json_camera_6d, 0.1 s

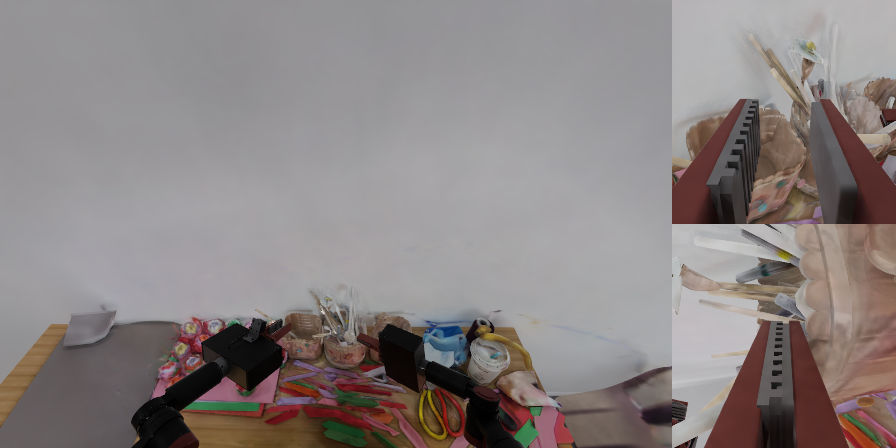R 68 289 805, -76 -16 63, 20 86 47, 0. L -123 236 733, 57 -22 79, 82 17 -54, 19. Base. Camera 829, -1 -79 -61
{"right": {"position": [0.068, 0.289, 0.805], "rotation": [0.619, -0.483, 0.619, 0.205, 0.861, 0.466], "gripper": 0.000}, "left": {"position": [-0.123, 0.236, 0.733], "rotation": [0.021, -0.961, -0.275, 0.822, 0.173, -0.542], "gripper": 0.019}, "base": [0.000, 0.000, 0.000]}

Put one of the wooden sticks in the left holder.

{"right": {"position": [0.068, 0.293, 0.805], "rotation": [0.624, -0.478, 0.618, 0.212, 0.865, 0.454], "gripper": 0.000}, "left": {"position": [-0.093, 0.257, 0.733], "rotation": [0.026, -0.917, -0.398, 0.847, 0.232, -0.479], "gripper": 0.020}, "base": [0.000, 0.000, -0.001]}
